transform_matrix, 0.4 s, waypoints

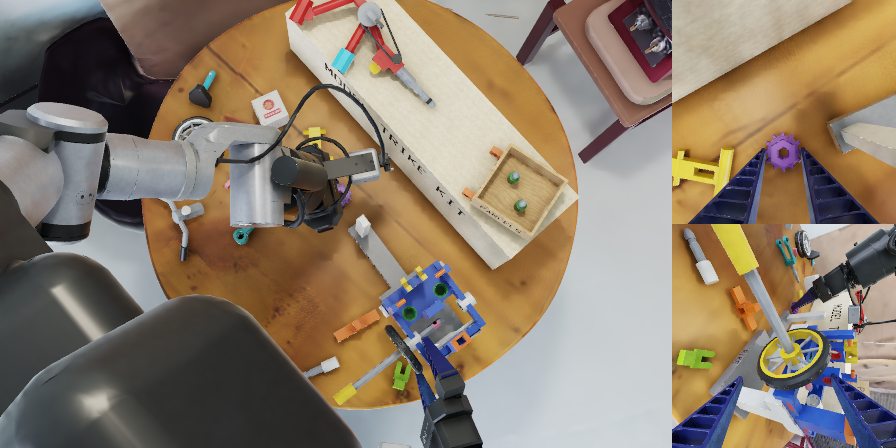R 256 -110 113, 29 84 -46, 35 36 87, 90. L 341 152 16, 37 -20 -91, -48 -88 -1, 37. Camera 166 -33 1312, 11 12 -99, 74 -67 0
right matrix: -0.890 0.348 0.295 0.256 0.417 0.357 0.836 -0.110 0.186 0.867 -0.463 0.113; gripper: 0.090
left matrix: 0.794 -0.483 0.369 0.341 -0.441 -0.876 -0.196 0.152 0.418 -0.007 -0.908 0.016; gripper: 0.037

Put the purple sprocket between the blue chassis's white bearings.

right matrix: -0.718 0.634 0.287 0.241 0.511 0.201 0.835 -0.103 0.473 0.746 -0.469 0.146; gripper: 0.092
left matrix: 0.784 -0.510 0.355 0.329 -0.409 -0.854 -0.323 0.128 0.468 0.108 -0.877 0.130; gripper: 0.000
